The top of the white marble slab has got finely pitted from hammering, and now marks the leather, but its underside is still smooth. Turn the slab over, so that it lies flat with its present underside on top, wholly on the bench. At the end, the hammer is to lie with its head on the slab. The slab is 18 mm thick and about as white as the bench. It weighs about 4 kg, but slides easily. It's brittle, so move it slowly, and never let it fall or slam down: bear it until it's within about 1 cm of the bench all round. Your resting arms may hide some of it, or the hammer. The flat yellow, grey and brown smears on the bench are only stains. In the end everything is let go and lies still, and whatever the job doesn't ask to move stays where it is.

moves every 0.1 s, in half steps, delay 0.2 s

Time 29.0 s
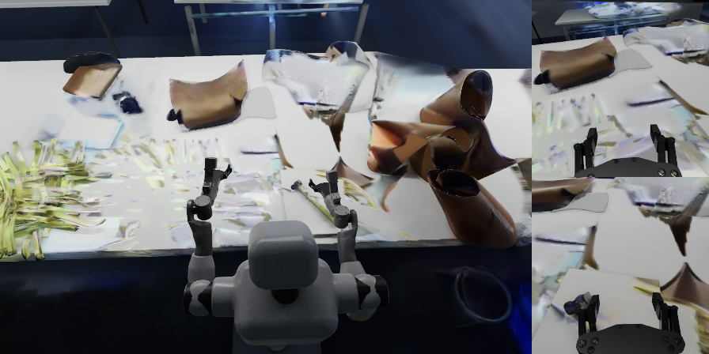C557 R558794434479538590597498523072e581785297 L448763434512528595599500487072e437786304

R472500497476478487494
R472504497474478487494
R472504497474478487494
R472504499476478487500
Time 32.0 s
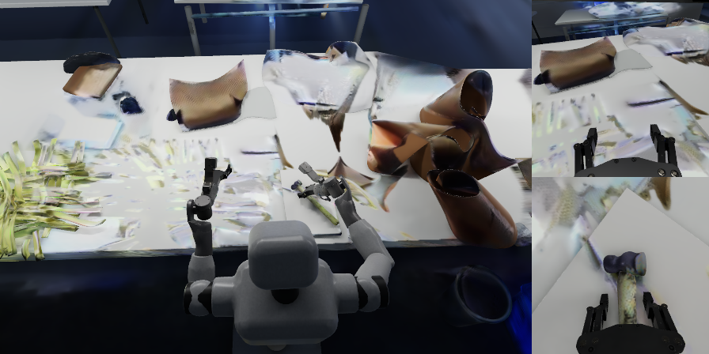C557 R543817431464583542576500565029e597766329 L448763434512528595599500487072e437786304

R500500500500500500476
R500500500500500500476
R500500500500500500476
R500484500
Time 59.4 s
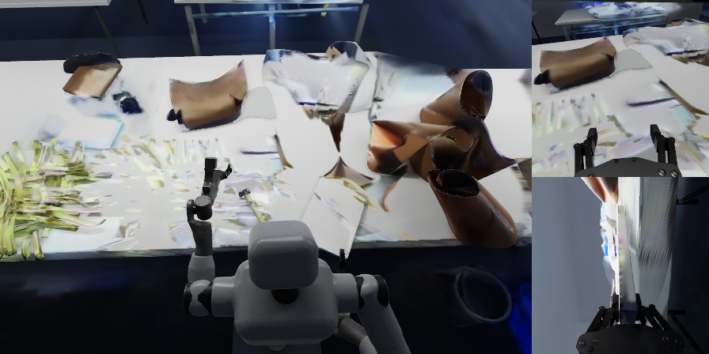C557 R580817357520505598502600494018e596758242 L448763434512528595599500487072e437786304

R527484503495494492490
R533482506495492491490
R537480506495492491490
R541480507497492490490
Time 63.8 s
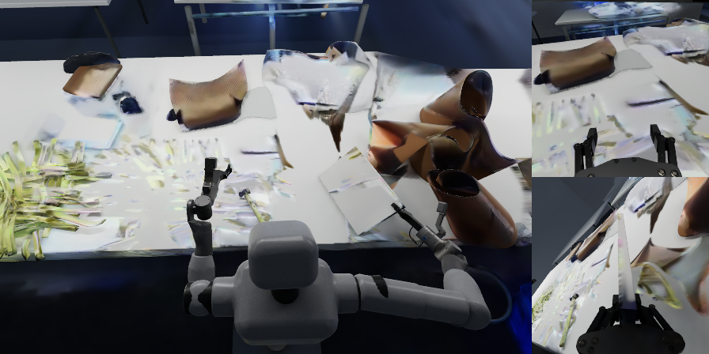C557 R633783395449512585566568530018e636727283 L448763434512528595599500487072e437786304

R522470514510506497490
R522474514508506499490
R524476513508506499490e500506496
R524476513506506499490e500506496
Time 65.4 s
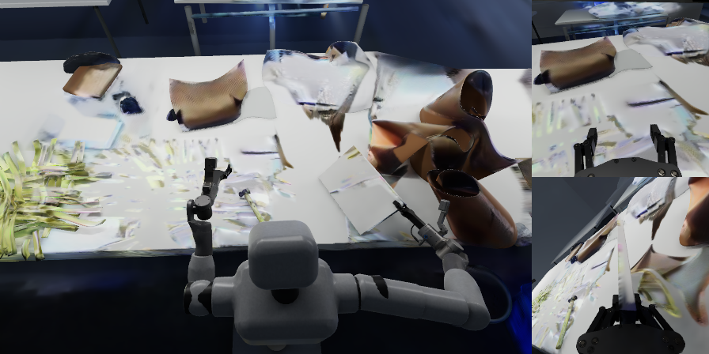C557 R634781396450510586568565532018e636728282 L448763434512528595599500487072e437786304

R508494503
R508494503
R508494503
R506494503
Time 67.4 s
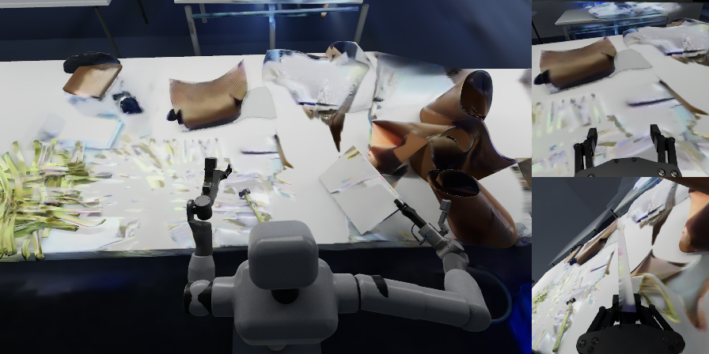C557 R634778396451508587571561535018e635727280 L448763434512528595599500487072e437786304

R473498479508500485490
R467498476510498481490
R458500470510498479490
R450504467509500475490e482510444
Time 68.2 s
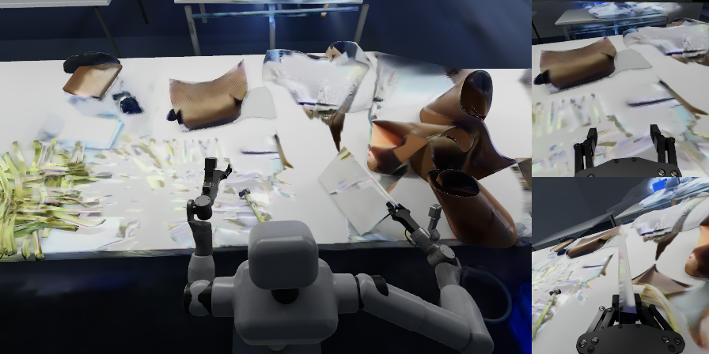C557 R621770389453504588585530544019e631729264 L448763434512528595599500487072e437786304

R437524459505498471490
R437528459503500472490e468512447
R439532459503500472490e464520446
R439534459505500473490
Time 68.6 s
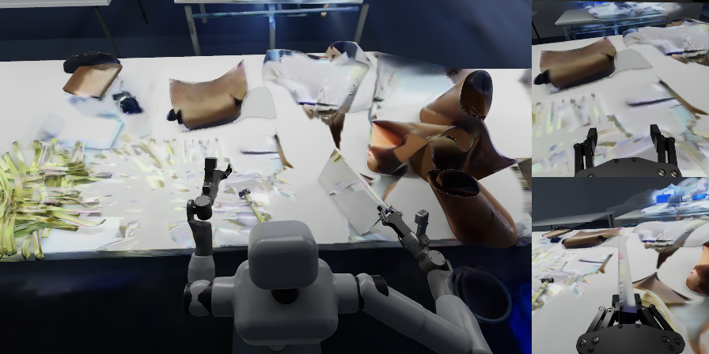C557 R610767383454503589589506546019e627729256 L448763434512528595599500487072e437786304

R443536460505502473490
R443538460505502473490
R445542460505502473490e457520455
R447546462503504473490e450528453
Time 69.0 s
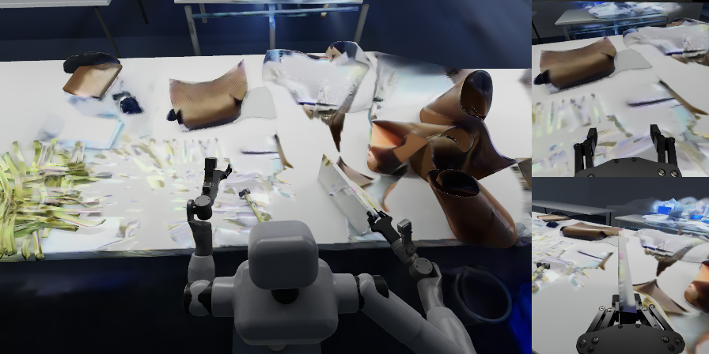C557 R598767377454503589587484546018e620732247 L448763434512528595599500487072e437786304

R450546463505506473490
R454544467505506475490
R456542469505506475490
R458542468507506475490e444524464
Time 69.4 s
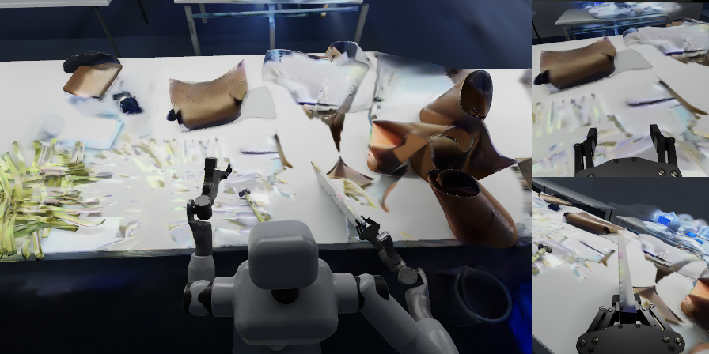C557 R586771371454504589581462544018e611736240 L448763434512528595599500487072e437786304

R456540471509508475490e438528465
R457532477509508477490
R458520481511506477490
R456518483513504476490
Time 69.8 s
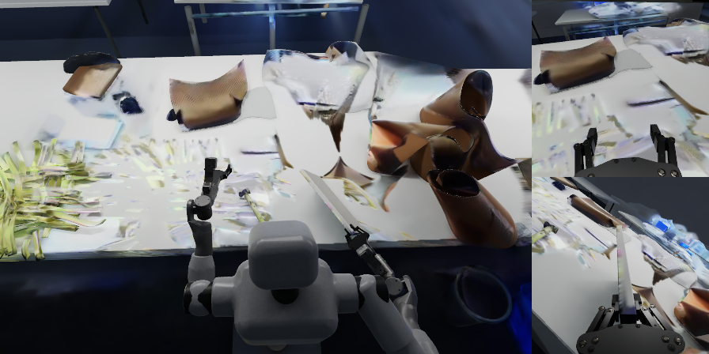C557 R577779365456508589571442540019e601740234 L448763434512528595599500487072e437786304

R452514485513504476490
R452514485515502476490
R452516485516500478490
R456520485518498478490
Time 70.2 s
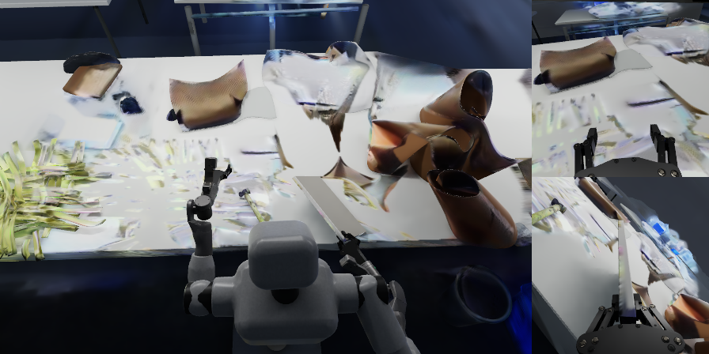C557 R570786362458511590557426536019e592744230 L448763434512528595599500487072e437786304

R458524485518498478490
R462530484520498480490
R464532484520496480490
R468534483520496480490
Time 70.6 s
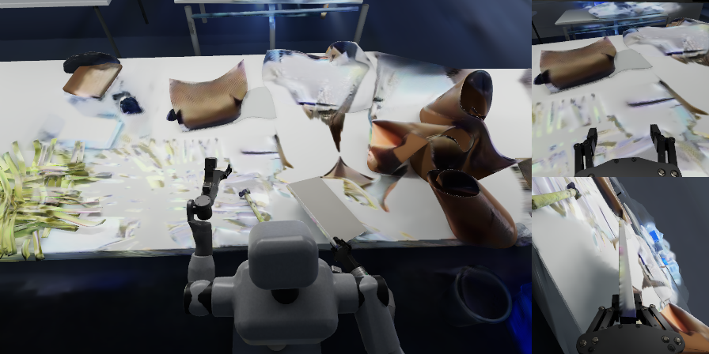C557 R565794358459511590539413529019e583749229 L448763434512528595599500487072e437786304

R470536485520496480490
R470534487520496482490
R473532489518496482490e511512511
R477512493513498492490e519502506
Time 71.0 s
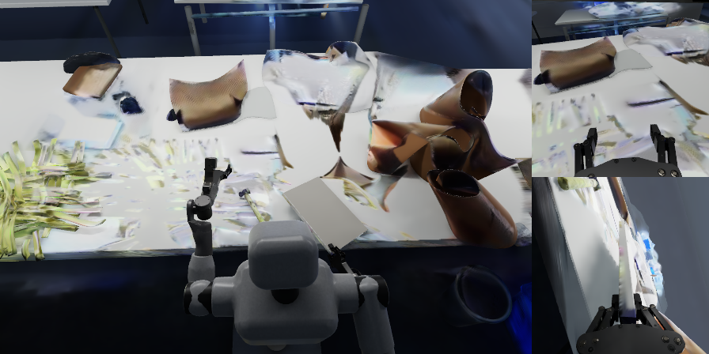C557 R562805355458510590521404520019e579753231 L448763434512528595599500487072e437786304

R477508493513498492490
R477510493515498490490
R477502495513498494490
R477500495511498495490
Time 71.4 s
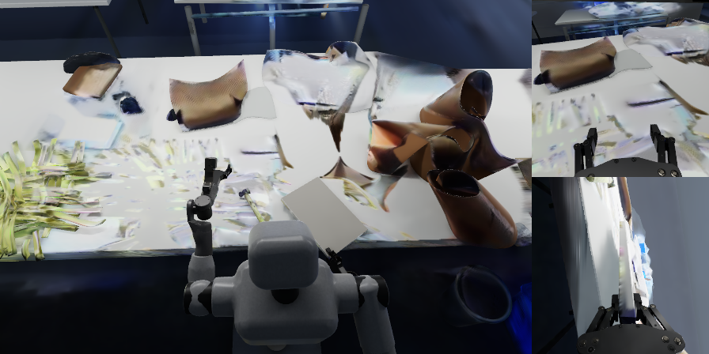C557 R561812354458509590511402515020e580755233 L448763434512528595599500487072e437786304

R477500495511498495490
R477498495512498497490e511502505
R479490496510498501490e512498503
R479490496510496499490
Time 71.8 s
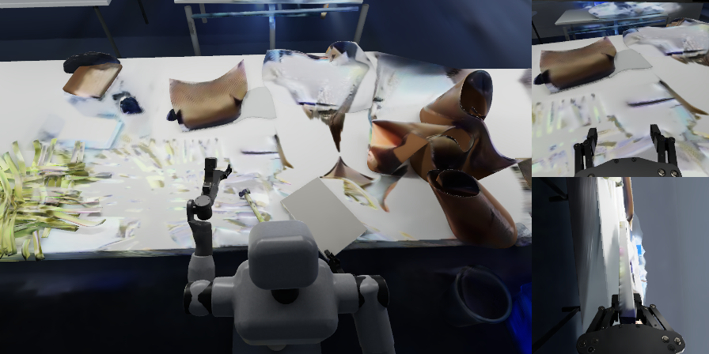C557 R561816354458509590505401512020e581757234 L448763434512528595599500487072e437786304

R479490496510498497490
R477488497510498499490
R477484495510498501490
R477486495510496501490
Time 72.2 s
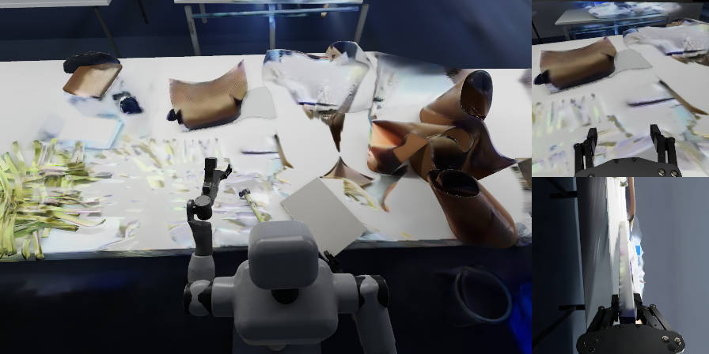C557 R561818354458509590502401511020e582758235 L448763434512528595599500487072e437786304

R477486495510496501490
R477486495510496499490
R475482497508496501490
R475480497508496503490
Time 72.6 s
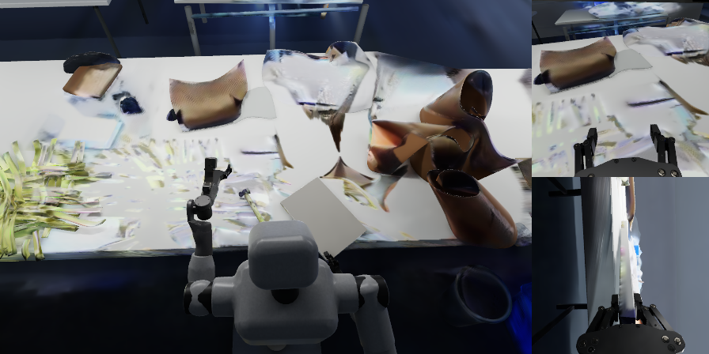C557 R561819354459508591500400509020e582758236 L448763434512528595599500487072e437786304

R475480495508498503490
R475480495508498503490
R477478495508496503490
R483482496504496504490
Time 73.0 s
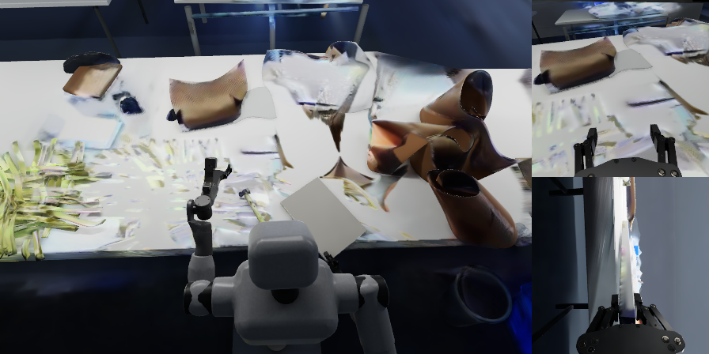C557 R560819354459507591500400508020e582759236 L448763434512528595599500487072e437786304

R490488497
R494494497
R496496498
R496496498
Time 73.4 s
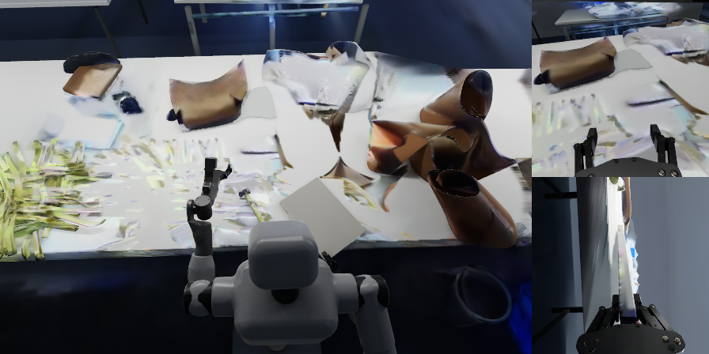C557 R558817353457506590501400507018e582758235 L448763434512528595599500487072e437786304

R498496500
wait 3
R500506500504500500490
R500512500
R502520502504502498490
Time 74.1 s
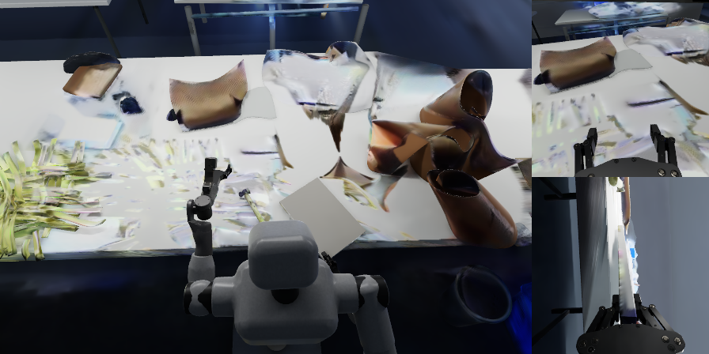C557 R558817353457504590501400505018e582759236 L448763434512528595599500487072e437786304

R502522502
R504516502
R504516502502502500490
R504518502504502498490
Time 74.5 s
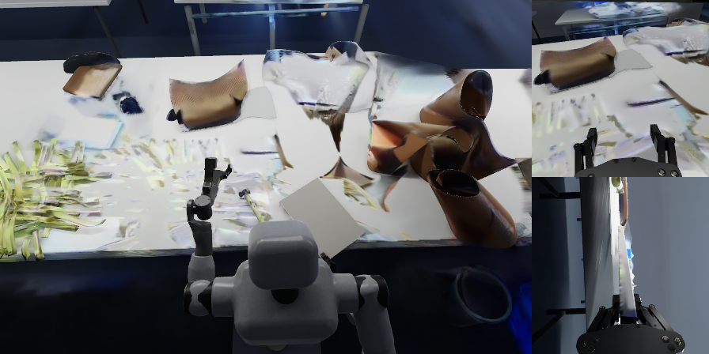C557 R557819353457502590501400503018e582760237 L448763434512528595599500487072e437786304

R504518502
R506516501
R506512501
R506510501
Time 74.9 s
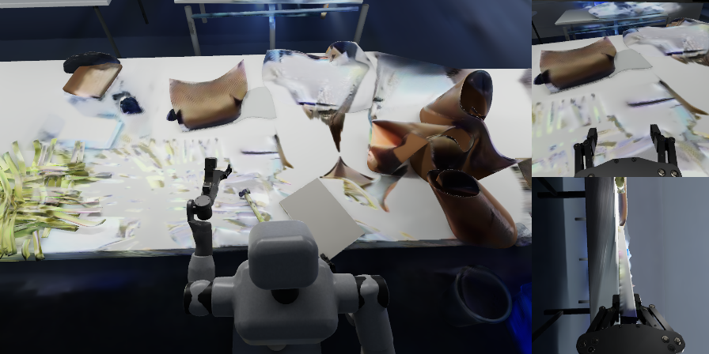C557 R557821353457500590500400501018e582762238 L448763434512528595599500487072e437786304

R506508501
R506508501
R506508501
R504508502
R504508502
R504506502
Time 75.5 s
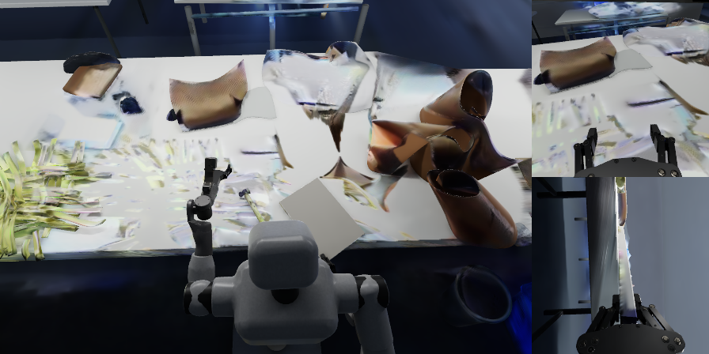C557 R557822353457500590500400501018e582762239 L448763434512528595599500487072e437786304

R504506502
R502506500
R502506500
R502504500
R502504500
R502504500
R502504500
R502504500
R502504500
R502504498
R502504498
R502504498500498500529
R502504498500500500528
R498504496500498500524
R493506495498498500506
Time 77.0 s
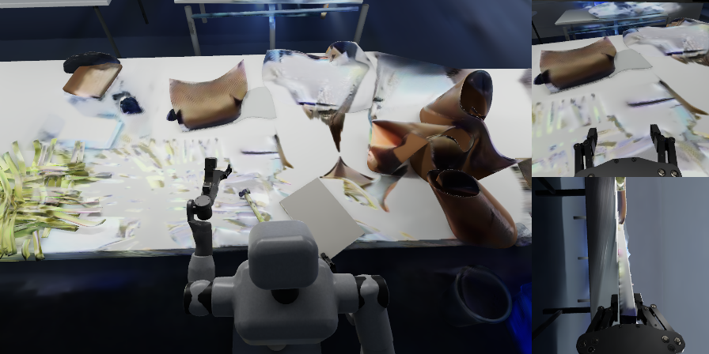C557 R559821354458500591500400499039e582763239 L448763434512528595599500487072e437786304

R495504494
R496502496
R496502496
hold
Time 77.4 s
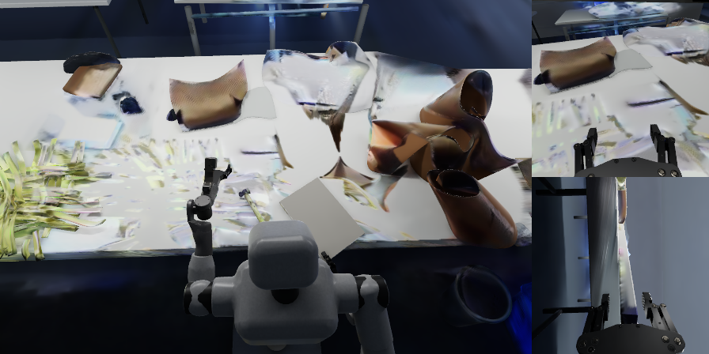C557 R558822353457500591500400500045e582763239 L448763434512528595599500487072e437786304

hold
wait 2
R510500481
R518500462
R530504444
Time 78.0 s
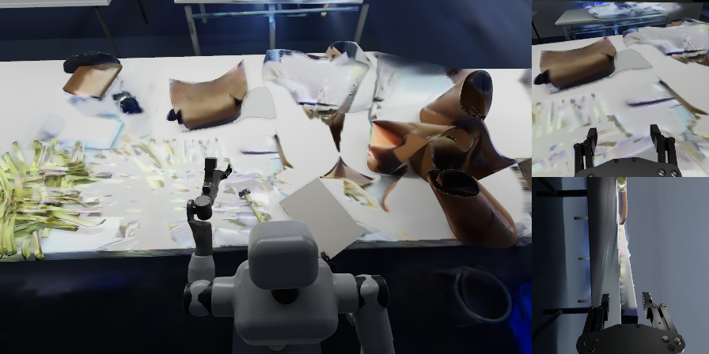C557 R558821352457499590501400500045e582761238 L448763434512528595599500487072e437786304

R535504438
R534504460493506513500
R530502484489512525500
R526500501487516532500
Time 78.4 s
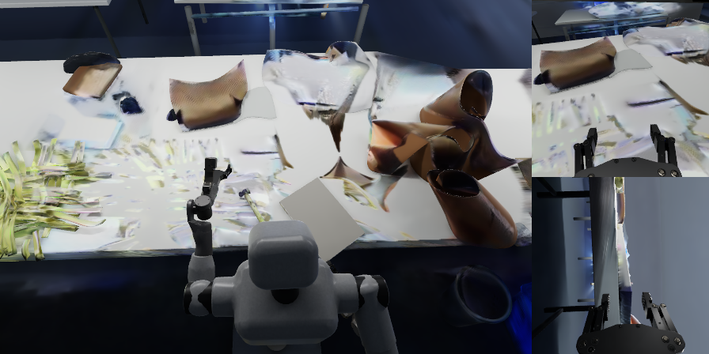C557 R564822342458500591505400502045e583758235 L448763434512528595599500487072e437786304

R525502505485516532500
R525500507485516532500
R525496507487516532500e497494494
R523496507487514532500e502492496
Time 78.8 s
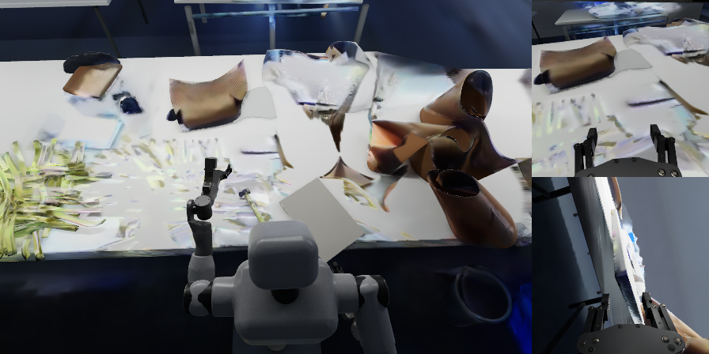C557 R569822343469500595529405510045e582756234 L448763434512528595599500487072e437786304

R517500506488512534500
R519498506488514534500
R521498506487514532500
R523496507487514532500
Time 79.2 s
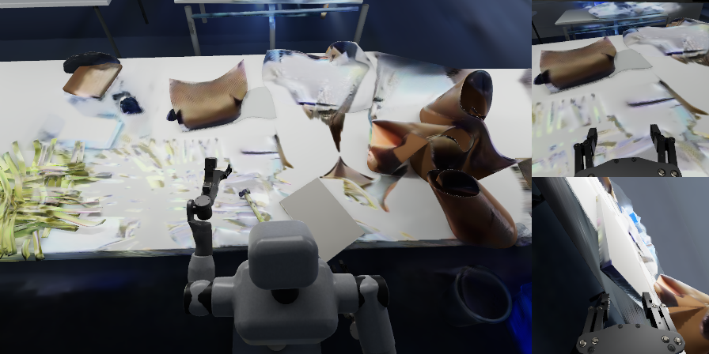C557 R573821344479503598553416514045e580755233 L448763434512528595599500487072e437786304

R523496507487516532500
R523496505487514532500e515482492
R521498506488514534500e521482494
R517500506485512532500
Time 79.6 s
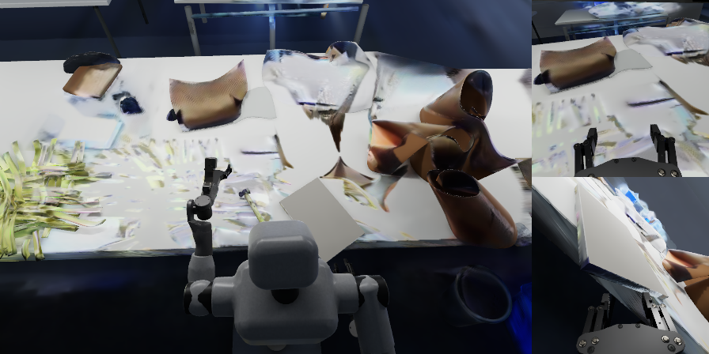C557 R579821346489508599573433513045e580753231 L448763434512528595599500487072e437786304

R515498506485512532500
R517496506488512534500
R517496506488514534500
R517498506487514532500
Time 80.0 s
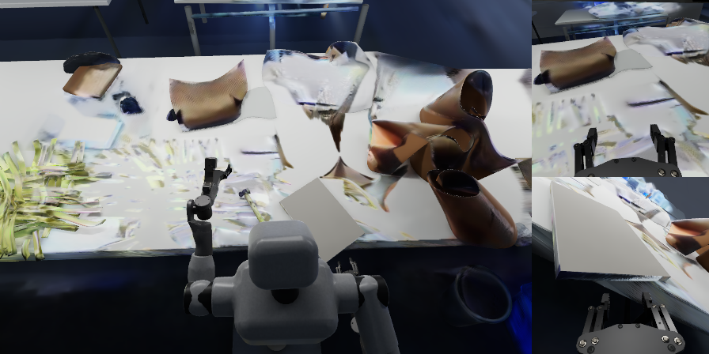C557 R583821347496516599588454510045e584749230 L448763434512528595599500487072e437786304

R517496506487512532500
R519498506487512532500
R519496506487512532500
R519496508487512532500
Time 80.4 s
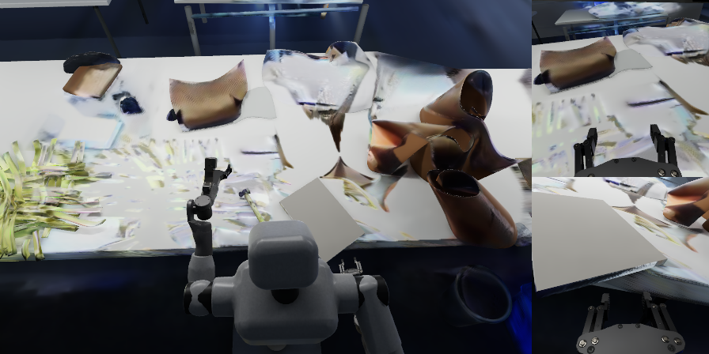C557 R587821348502525597597478504045e587746229 L448763434512528595599500487072e437786304

R517494510487512530500
R500494522492508519500
R483494532497504510500
R483496530
